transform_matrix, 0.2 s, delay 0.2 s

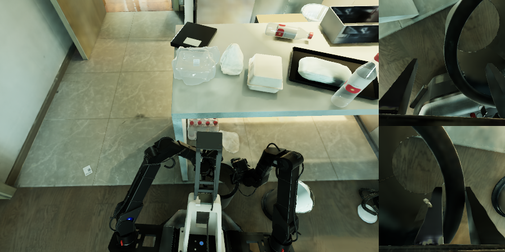R 264 -187 383, 38 10 -92, 24 -97 0, 18. L 269 -11 438, 25 -11 -96, -36 -93 1, 65. Camera -112 43 1477, 54 4 -84, 5 -100 -1
right matrix: 0.890 0.244 0.384 0.264 0.223 -0.970 0.098 -0.187 0.397 -0.001 -0.918 0.383; gripper: 0.018
left matrix: 0.900 -0.357 0.251 0.269 -0.341 -0.934 -0.108 -0.011 0.273 0.012 -0.962 0.438; gripper: 0.065

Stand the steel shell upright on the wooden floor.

right matrix: 0.891 0.244 0.384 0.264 0.223 -0.970 0.098 -0.187 0.396 -0.001 -0.918 0.382; gripper: 0.000
left matrix: 0.898 -0.364 0.246 0.271 -0.350 -0.931 -0.099 -0.012 0.265 0.003 -0.964 0.396; gripper: 0.064
